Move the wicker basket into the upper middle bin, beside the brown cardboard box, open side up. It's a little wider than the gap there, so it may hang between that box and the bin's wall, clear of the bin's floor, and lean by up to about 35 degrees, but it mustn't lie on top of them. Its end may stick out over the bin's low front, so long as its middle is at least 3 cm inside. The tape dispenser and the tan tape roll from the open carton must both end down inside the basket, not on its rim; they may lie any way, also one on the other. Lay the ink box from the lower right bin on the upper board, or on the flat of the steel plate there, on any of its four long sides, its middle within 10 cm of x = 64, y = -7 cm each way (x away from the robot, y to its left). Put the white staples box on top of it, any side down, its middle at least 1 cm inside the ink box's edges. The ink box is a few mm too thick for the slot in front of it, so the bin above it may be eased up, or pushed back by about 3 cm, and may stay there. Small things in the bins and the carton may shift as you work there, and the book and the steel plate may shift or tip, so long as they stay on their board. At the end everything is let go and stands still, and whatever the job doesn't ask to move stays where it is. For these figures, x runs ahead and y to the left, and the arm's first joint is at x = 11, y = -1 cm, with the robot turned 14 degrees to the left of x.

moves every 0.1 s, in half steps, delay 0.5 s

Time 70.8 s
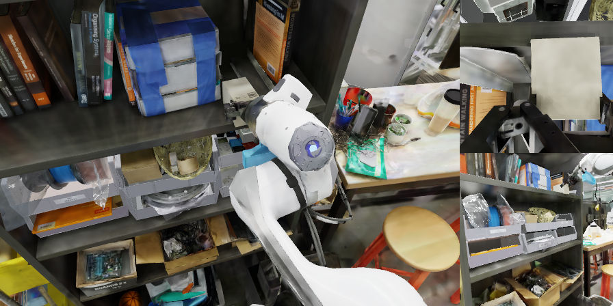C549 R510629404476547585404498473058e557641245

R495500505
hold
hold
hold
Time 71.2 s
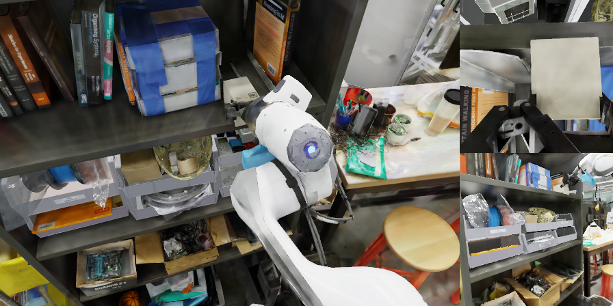C549 R510629405476547585403498474058e558642245

hold
R500498500500500500519
R502498500500500500519
R502498500500500500519
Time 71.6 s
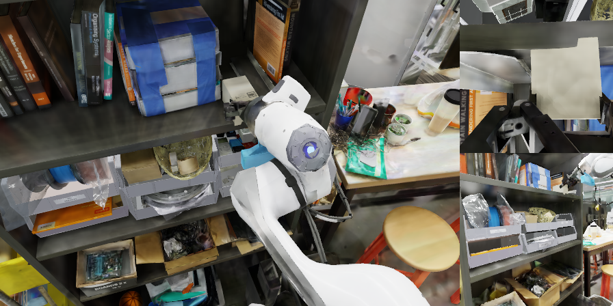C549 R509629405476546585404497474058e559642246

R502498500500500500513
R507490483
R512484468
R519476442
R527474420
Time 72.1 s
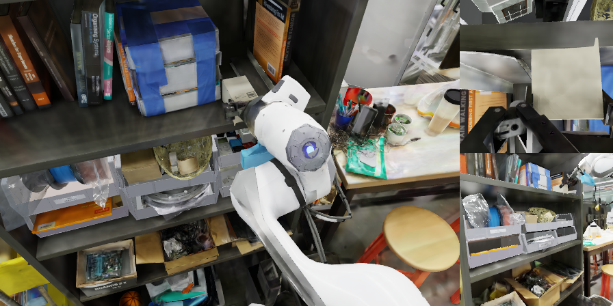C549 R509630406476546585404497474068e559641246

R538478391489496494486
R546484372479490490486
R553490365472486487460
R559490367470484486460
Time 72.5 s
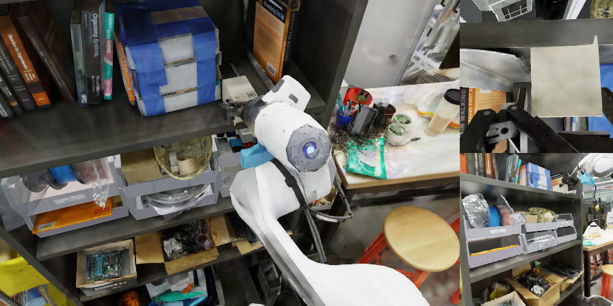C549 R509629405475546585404497474077e559642246

R551494391474486487460
R541498412477490490460
R521502443485492491460
R509506463489492494463
